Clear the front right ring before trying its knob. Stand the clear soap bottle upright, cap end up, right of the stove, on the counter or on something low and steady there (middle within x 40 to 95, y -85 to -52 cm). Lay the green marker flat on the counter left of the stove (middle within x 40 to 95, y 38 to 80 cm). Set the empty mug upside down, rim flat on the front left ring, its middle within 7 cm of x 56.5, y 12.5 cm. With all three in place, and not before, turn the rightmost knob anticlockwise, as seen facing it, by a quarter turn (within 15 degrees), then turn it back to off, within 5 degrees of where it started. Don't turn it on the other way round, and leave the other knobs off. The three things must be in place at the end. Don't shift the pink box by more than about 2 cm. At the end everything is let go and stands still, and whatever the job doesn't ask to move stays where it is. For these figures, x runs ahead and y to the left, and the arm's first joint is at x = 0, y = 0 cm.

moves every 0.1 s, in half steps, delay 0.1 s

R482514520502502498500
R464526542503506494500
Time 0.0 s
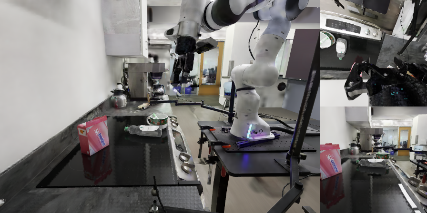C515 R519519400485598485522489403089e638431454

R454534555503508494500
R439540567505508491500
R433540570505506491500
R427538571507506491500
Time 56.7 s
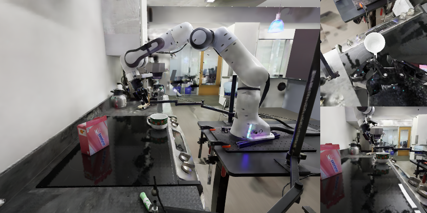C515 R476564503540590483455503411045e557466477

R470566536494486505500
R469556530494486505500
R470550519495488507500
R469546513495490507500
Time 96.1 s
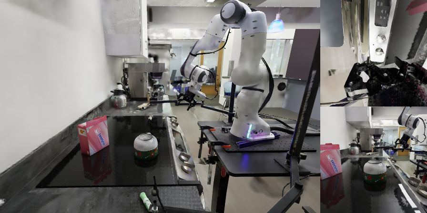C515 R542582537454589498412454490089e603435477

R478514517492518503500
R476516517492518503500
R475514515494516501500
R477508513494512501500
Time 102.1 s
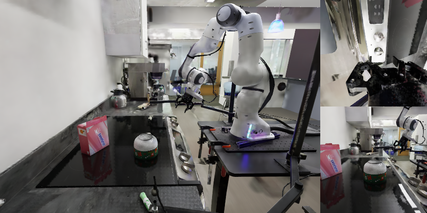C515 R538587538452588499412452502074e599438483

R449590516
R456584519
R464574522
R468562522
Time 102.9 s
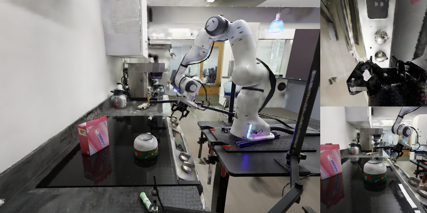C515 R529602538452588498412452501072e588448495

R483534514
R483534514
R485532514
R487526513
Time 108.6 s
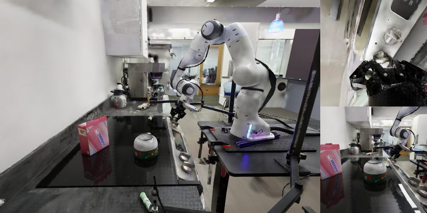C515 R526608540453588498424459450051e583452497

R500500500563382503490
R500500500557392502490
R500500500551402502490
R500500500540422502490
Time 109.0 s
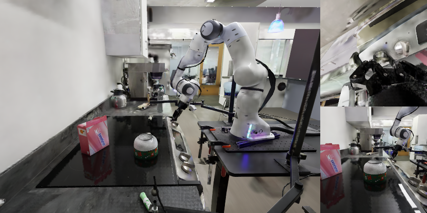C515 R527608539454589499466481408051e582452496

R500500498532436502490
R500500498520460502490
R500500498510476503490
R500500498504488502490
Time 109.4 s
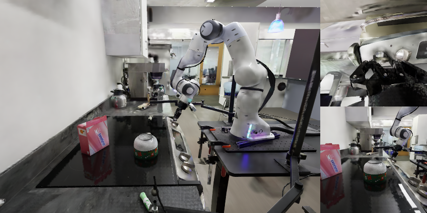C515 R527608539454589499495496400051e581452495

R500500498502492502490
hold
hold
hold
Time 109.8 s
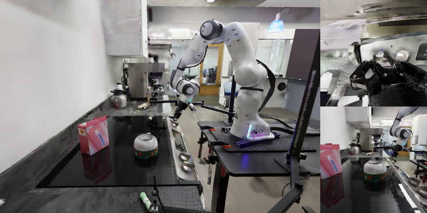C515 R527608539454589499498498400051e581452495

hold
hold
hold
hold
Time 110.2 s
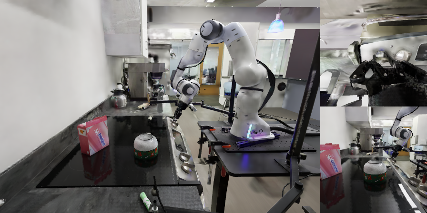C515 R527608539454589499499498400051e581452495

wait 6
R500500498490520499490
R500500498480540500490
R500500498464568500490
R500500498452590499490
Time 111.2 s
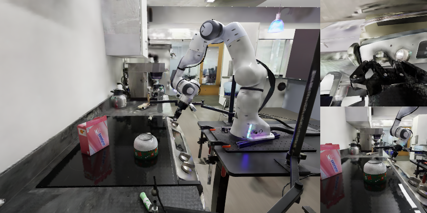C515 R527608539453588499490493401051e581452495

R500500500441610499490
R500500500437620499490
R500500500435622497490
R500502500435622497490
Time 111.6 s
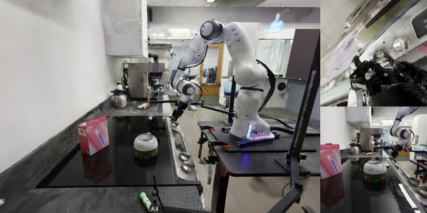C515 R527608539453588498443468424051e582452495

R500502500441612497490
R500502500447602496490
R500502500457582495490
R500502500465566496490
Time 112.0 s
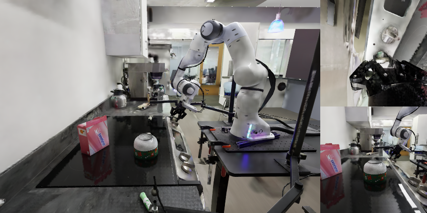C515 R526608540452587498415453475051e582452496

R500502500477544496490
R500502500487526495490
R500502500493516495490
R500502500498510496490
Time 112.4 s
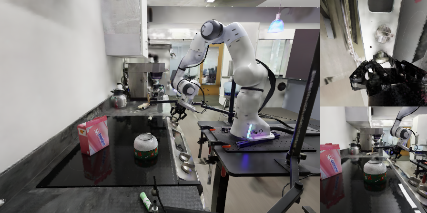C515 R526608540451587498413451498051e583452496

R500502500498508496490
R500502500498506496490
R500502500500506496490
R500502500500504496490
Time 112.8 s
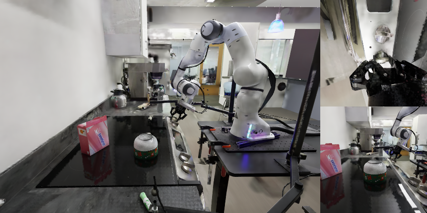C515 R526608540451587498413451500051e583452497

R500502500500504496538
R500502500500504496538
R500502500500504496538
R502502504500504496530
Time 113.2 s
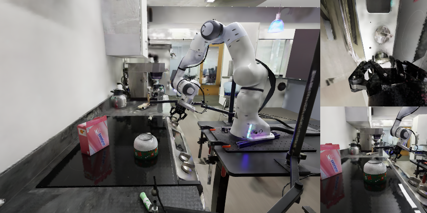C515 R526608539451587498413451500064e583452497

R505500508502504496520
R505500509502502498511
R503500508
R499500506
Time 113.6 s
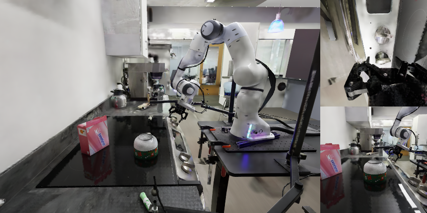C515 R527608539453588498412453501089e583452496

R498500504
R496500502
R496500502
R496500502
R496500502
hold
R510476503
R526452501
R540418500
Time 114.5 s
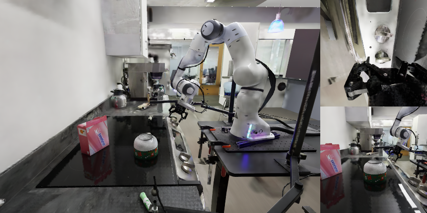C515 R527607540453588499412453501089e584451496

R552390494
R549372488
R540366481
R529384473494502503500
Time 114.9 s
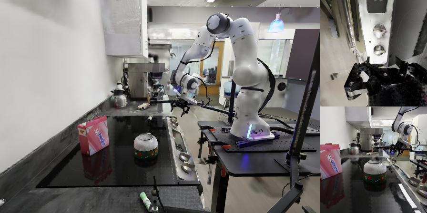C515 R531594544454589501411454500089e590444489

R524404467492502503500
R520440466492502503500
R517470468492500503500
R513490470492500503500
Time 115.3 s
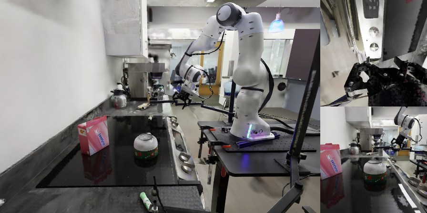C515 R533580543454589502411454500089e598437480

R509500475492500501500
R508502479492500501500
R506500479494500503500
R504498483
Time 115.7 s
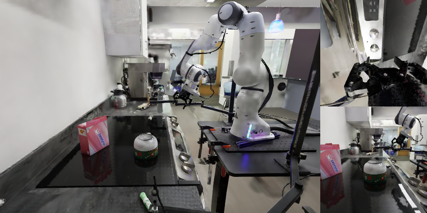C515 R534580542454589500411454501089e600436478

R503496490
R499494494
R498494498
hold
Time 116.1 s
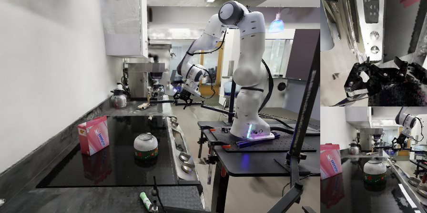C515 R535580540453588499412453502089e600435477

hold
hold
hold
hold
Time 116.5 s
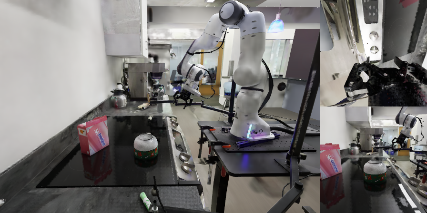C515 R535579540453588499412453502089e600435477

hold
hold
hold
hold
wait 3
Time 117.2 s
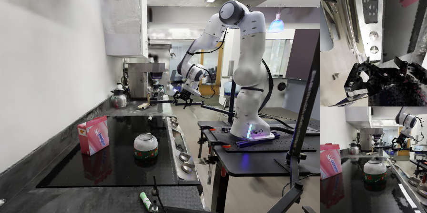C515 R535579540452588499412453502089e600435477

hold
hold
hold
hold
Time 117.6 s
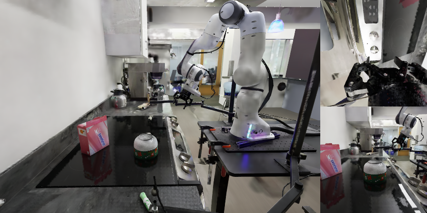C515 R535579540452588499412452502089e600435477

hold
hold
hold
hold
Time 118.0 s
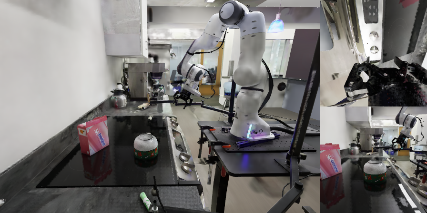C515 R535579540452588499412452502089e600435477

hold
hold
hold
hold
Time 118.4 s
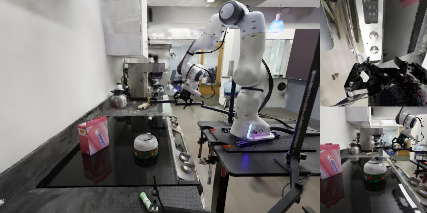C515 R535580540453588499412453502089e600435477

hold
hold
hold
hold
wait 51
done
